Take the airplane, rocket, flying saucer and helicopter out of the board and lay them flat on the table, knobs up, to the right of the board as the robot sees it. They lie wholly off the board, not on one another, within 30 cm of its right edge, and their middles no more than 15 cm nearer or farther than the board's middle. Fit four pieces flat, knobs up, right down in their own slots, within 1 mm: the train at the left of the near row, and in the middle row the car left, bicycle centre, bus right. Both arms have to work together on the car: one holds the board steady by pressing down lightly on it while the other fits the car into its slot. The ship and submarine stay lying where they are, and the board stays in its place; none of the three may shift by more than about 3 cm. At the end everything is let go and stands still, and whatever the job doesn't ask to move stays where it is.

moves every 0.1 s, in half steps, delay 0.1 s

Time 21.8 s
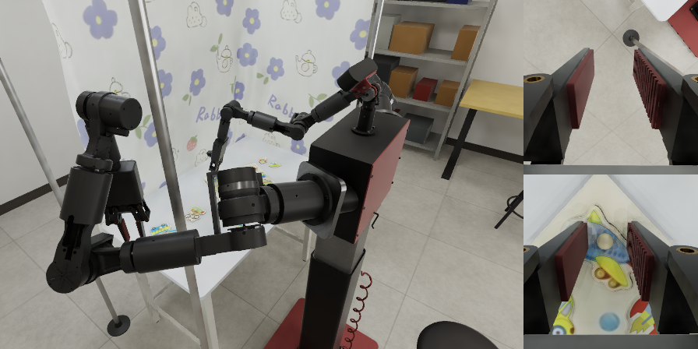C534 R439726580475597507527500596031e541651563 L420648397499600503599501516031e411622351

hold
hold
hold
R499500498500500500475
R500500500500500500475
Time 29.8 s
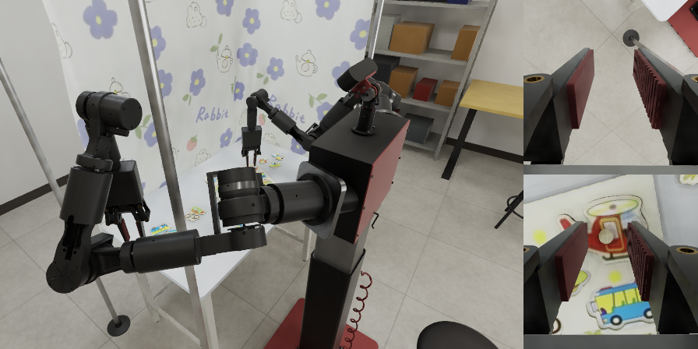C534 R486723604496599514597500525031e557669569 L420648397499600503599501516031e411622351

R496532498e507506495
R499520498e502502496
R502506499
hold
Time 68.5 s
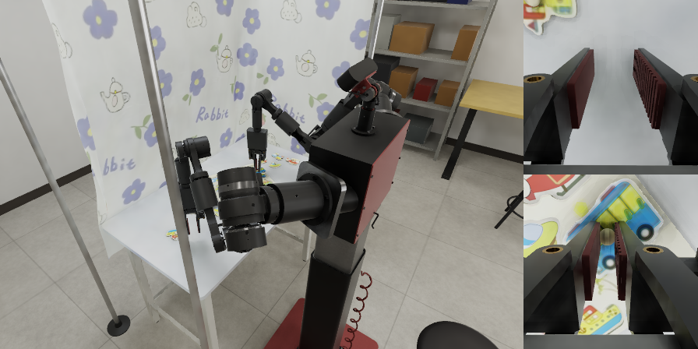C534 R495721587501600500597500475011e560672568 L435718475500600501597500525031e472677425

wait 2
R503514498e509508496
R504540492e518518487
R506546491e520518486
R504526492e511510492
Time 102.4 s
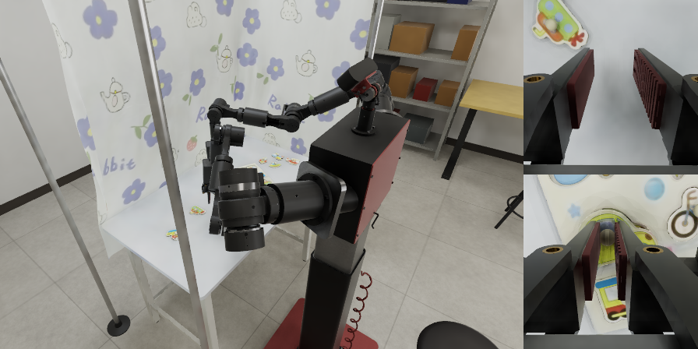C534 R449720563497599513597500522011e532636553 L452711517485597519596510525031e470668434

L612512612515500507500e501458539
L604524590513496505500e503458535
L590530571512494503500e505462531
L571534555508494501500e504466526
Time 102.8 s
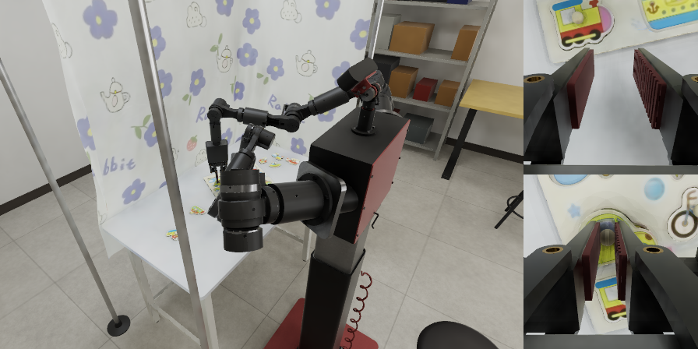C534 R449720563497599513597500522011e532636553 L475714539481594530595509530031e470660441

L552532539506494501500e506472523
L534524527506494501500e506480515
L518514514e504488509
L506506505e501494504
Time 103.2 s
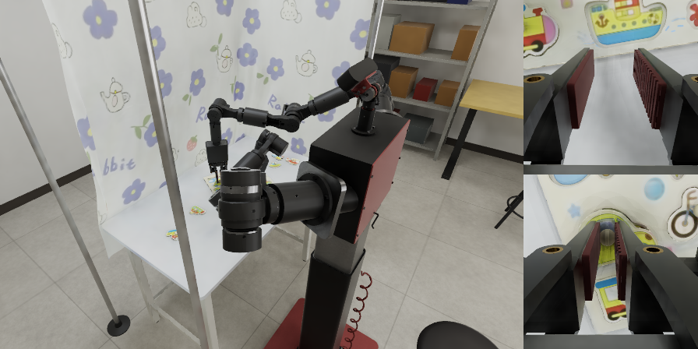C534 R449720563497599513597500522011e532636553 L485720547480592533594508535031e471655445

hold
hold
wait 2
L507500507503496500500e501494504
L526498526510492500500e505482514
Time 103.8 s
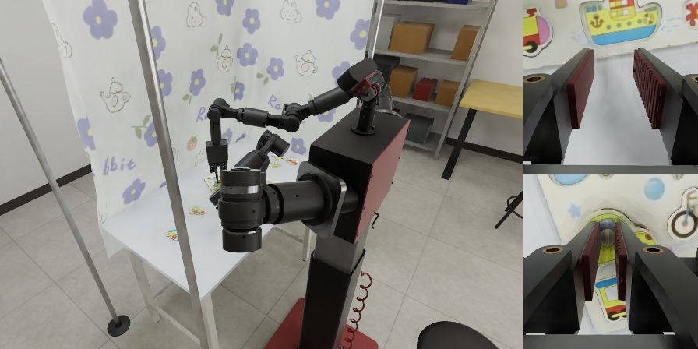C534 R449720563497599513597500522011e532636553 L486721547479592534593508535031e471654446

L544498547516488498500e508470521
L547502555519486499500e511462526
L537502548517488500500e510464525
L522502531510494500500e506476515
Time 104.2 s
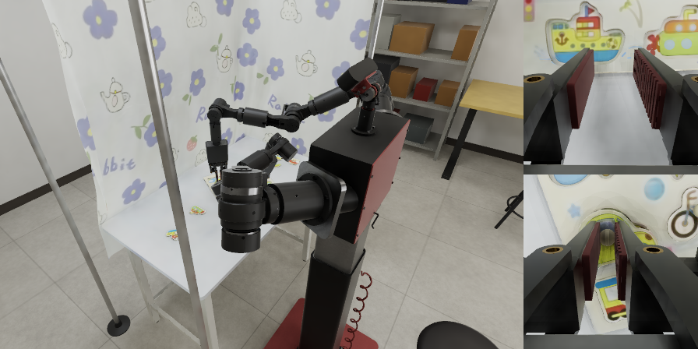C534 R449720563497599513597500522011e532636553 L493721556477588541589501546031e472649450

L509500513e502490506
hold
hold
hold
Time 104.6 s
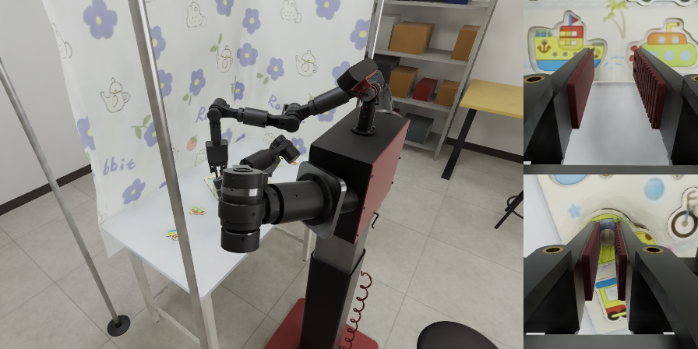C534 R449720563497599513597500522011e532636553 L495721559476587544588500547031e473646451

hold
L498514501e499504498
L497540500e501508494
L494546499e501510494
L496526498e500506497
hold
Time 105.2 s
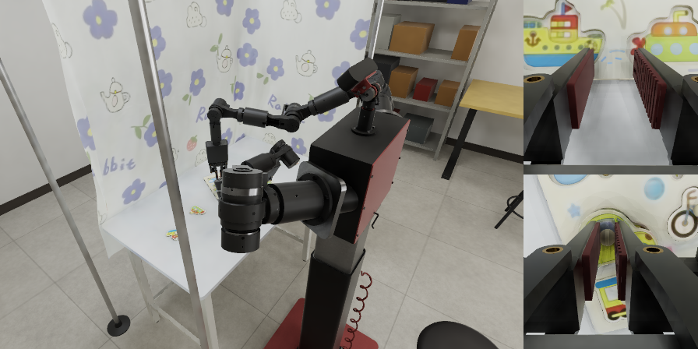C534 R449720563497599513597500522011e532636553 L496726559477587544588500547031e474647451

L497516495
L494518495
L496508498
L492518496
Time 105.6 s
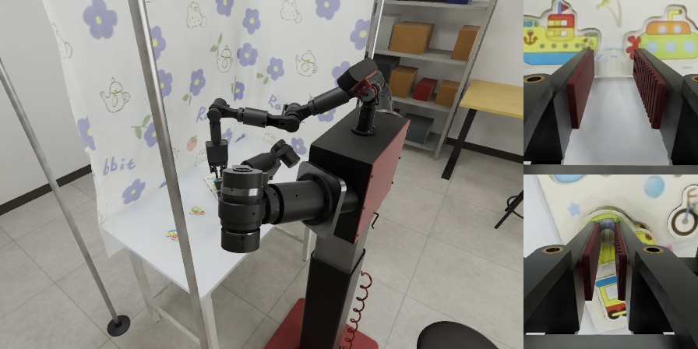C534 R449720563497599513597500522011e532636553 L496726560477586545588499547031e473647451

L495508496
L494516495
L496508498
L499504498
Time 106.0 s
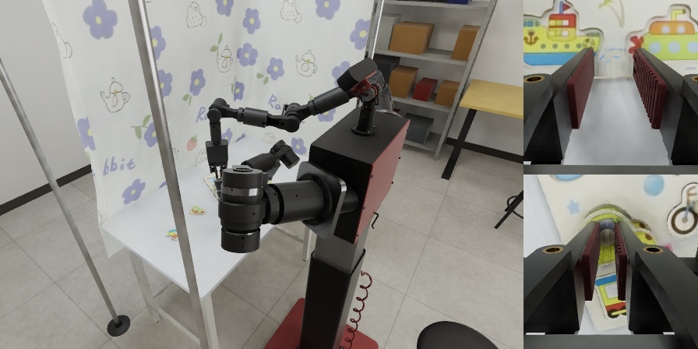C534 R449720563497599513597500522011e532636553 L496726560477586545588500547031e474647451

L499504496
L499504496
L500504497
L500504497
L500504497
L500504497
L500504497
L499504498
L500504497
R498512501502500499490e495488496 L500504497
R501536502505498497490e490474490 L500504497
R504540502505496494490e489470488 L499504496
R503520500e491480491 L499504496
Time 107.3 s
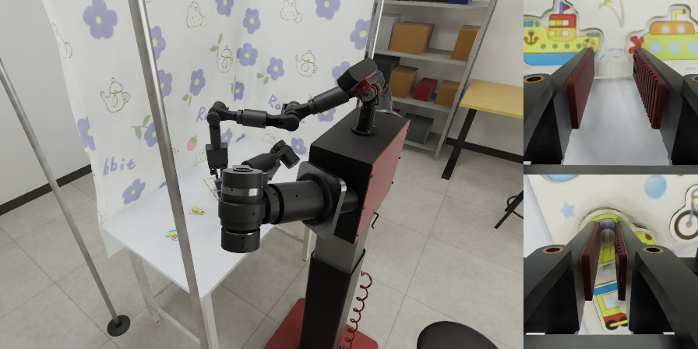C534 R450725564498599515597498523011e532634552 L496726560476586545588500547031e474647451

R502504496 L500504497
Re502508503 L500504497
L500504497
L500504497
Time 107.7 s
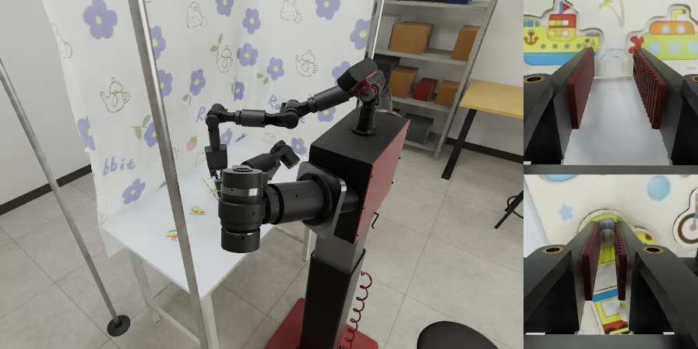C534 R449726564499599517597497523011e530631551 L496726560477586545588500547031e474647451

L500504497
L500504497
L500504497
L500504497
L499504498
L498504497
L498504497
L500504497
L502504496
L500504497
R497502500e500500500 L500504497
R494502499e497488500 L500504497
R496502498500498500490e497488502 L499504498
Re499498506 L500504497
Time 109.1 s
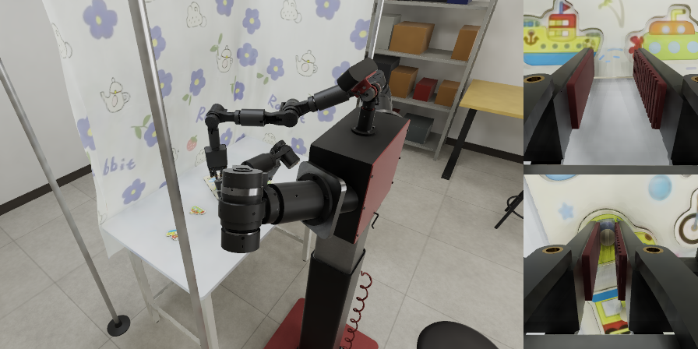C534 R449727564499599516597497524011e530629550 L496726560476586545588500547031e474647451

L499504496
L499504496
L500504497
L500504497
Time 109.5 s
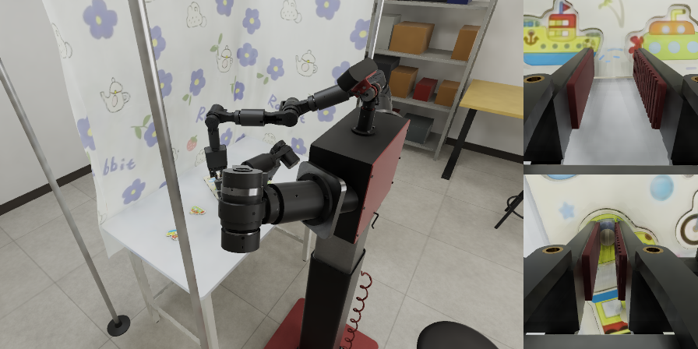C534 R449727564499599517597497525011e530629551 L496726560477586545588500547031e474647451

L500504497
L500504497
L500504497
hold
L500504497
L500504497
L500504497
L498504497
L498504497
L500504497
Re501502502 L500504497
R500500500e501500502 L500504497
R500502500e501500502
Re500500500 L500504497
L500504497
L500504497
L498504497
L498504497
L500504497
L500504497
L500504497
L500504497
L500504497
L499504498
L499504496
L499504496
L500504497
L500504497
L500504497
R500500500500502500490e500500500 L500504497
R500502500e500498500 L500504497
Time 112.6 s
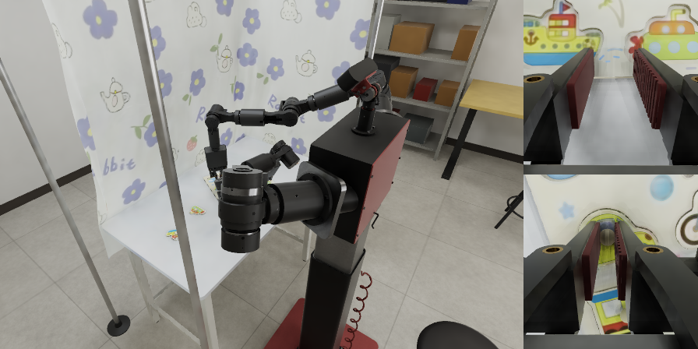C534 R449727564499599517597497525011e530629551 L496726560477586545588500547031e474647451

Re500500503 L500504497
Re501500502 L500504497
L499504498
L498504497
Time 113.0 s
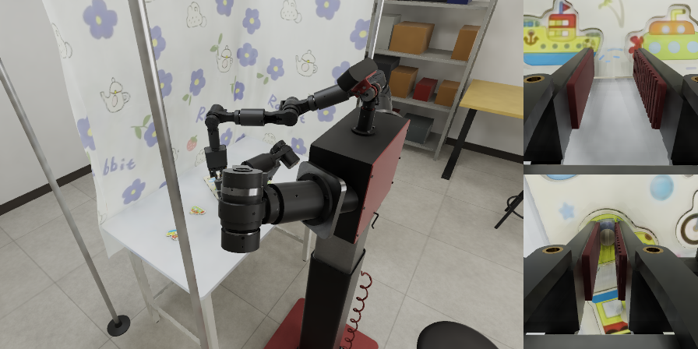C534 R449727564499599517597497524011e530628551 L496726560477586545588500547031e474647451

L499504496
L500504497
L500504497
L500504497
L500504497
L500504497
L500504497
L500504497
L500504497
L498504497
L498504497
R498502501e501502502 L500504497
R501504502e501502502 L500504497
R502504499e502506503 L500504497
Re501504502 L500504497
L500504497
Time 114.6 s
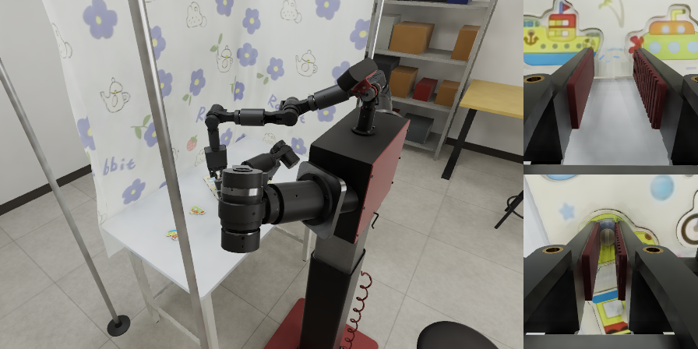C534 R449727564499599516597497524011e530628551 L496726560477586545588500547031e474647451

L500504497
L500504497
L499504496
L499504496
L499504498
L500504497
L500504497
L500504497
L500504497
L500504497
L500504497
L499504496
R500502500500500500522 L499504498
R500502500500500500522 L499504498
R500502500500500500520 L500504497
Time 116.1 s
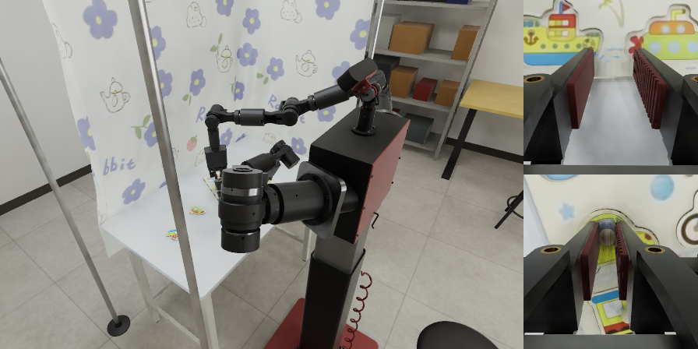C534 R449727564500599517597496524019e530628550 L495726560476586545588500547031e474647451

R500500500500500500507 L500504497
R500500500 L500504497
L500504497
L500504497
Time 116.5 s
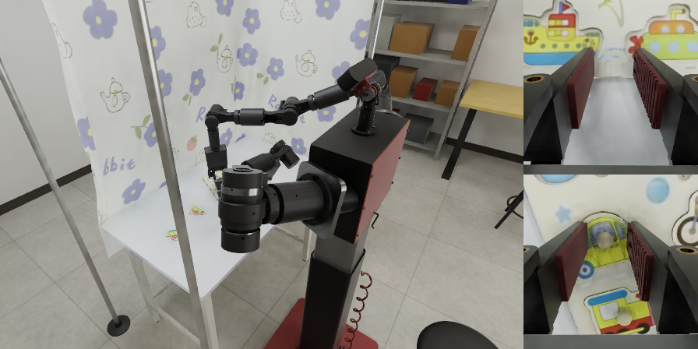C534 R449727565500598517597496524031e529628550 L495726560476586545588500547031e474647451

L499504496
L499504496
R481468508502502506500e502508506 L500504497
R452408522506502515500e503508515 L500504497
R448394523507498517500e503504515 L502504496
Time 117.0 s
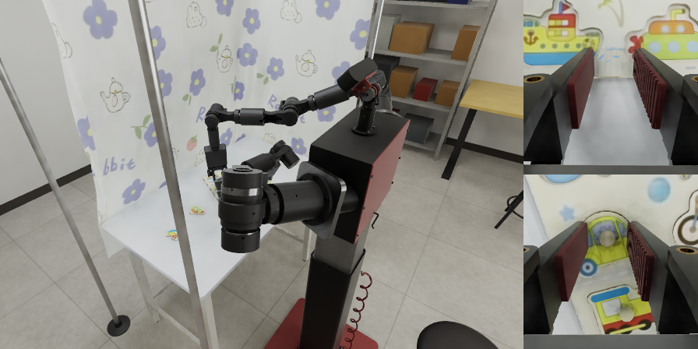C534 R447723565498598518597498524031e530628551 L495726560477586545588500547031e474647451

R469438512504498509500e501502509 L500504497
R490482503 L500504497
Re502506503 L500504497
Re502510503 L500504497
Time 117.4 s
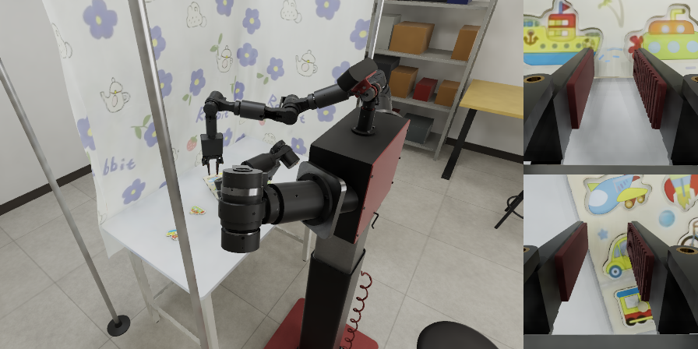C534 R442712568492598520597503524031e529627552 L495726560477586545588500547031e474647451

Re503510505 L500504497
Re503510505 L500504497
Re503510505 L500504497
Re503510505 L500504497
Re503510505 L499504496
Re503510505 L498504497
Re503510505
Re503510505 L500504497
Re503510505 L500504497
Re503510505 L500504497
Re504512502 L511470505502498496500e497494502
Re504512502 L530406521507500490500e490480510
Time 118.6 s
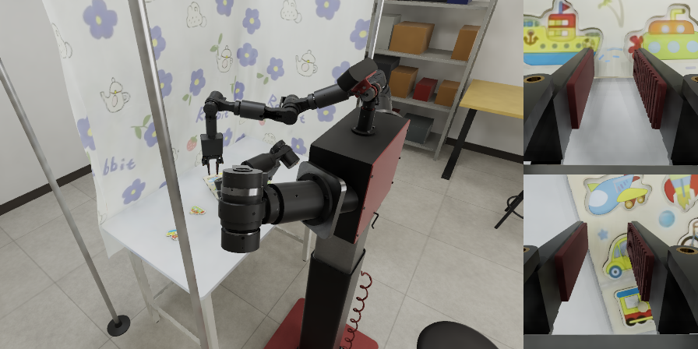C534 R442712568492598520597503524031e529627552 L495726560477586545588499547031e473646451

Re503512505 L533388526509502489500e489476513
Re503510505 L517434517505502494500e495486506
Re503510505 L503482505
Re502512503
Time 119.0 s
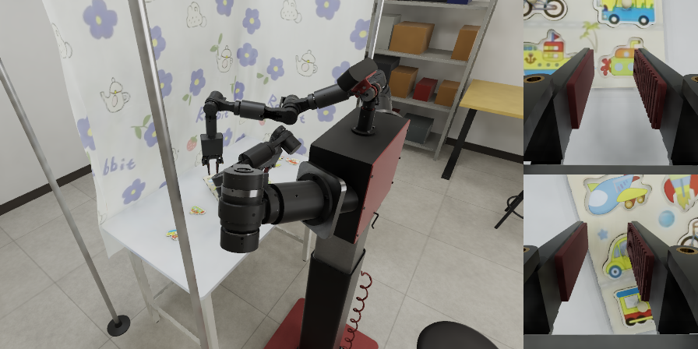C534 R442712568492598520597503524031e529627552 L500711563482586548588492547031e472643453

Re502510503
Re503510505
Re503510505
Re503510505
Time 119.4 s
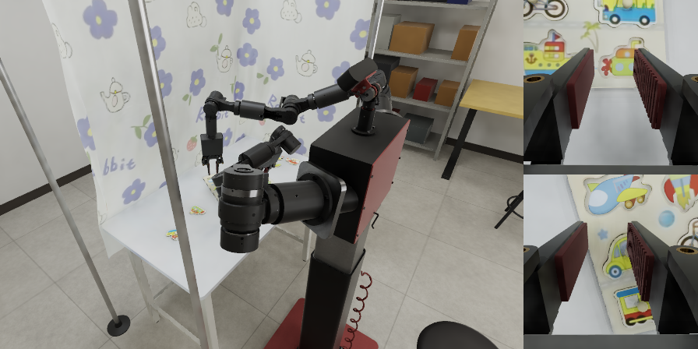C534 R442712568492598520597503524031e529627552 L500711563482586548588492547031e472643453

Re503510505
Re503510505
Re503510505
Re503510505
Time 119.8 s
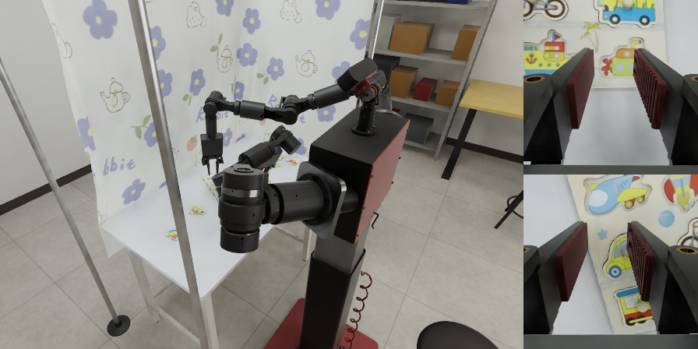C534 R442712568492598520597503524031e529627552 L500711563482586548588493547031e472643453

Re502510503
Re503510505
Re503510505
Re503510505
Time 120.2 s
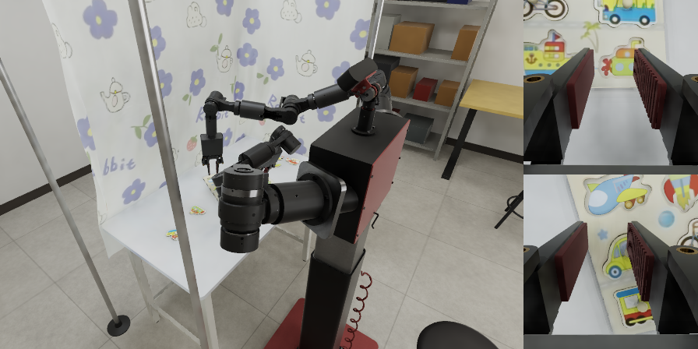C534 R442712568492598520597503524031e529627552 L500711563482586548588493547031e472643453

done
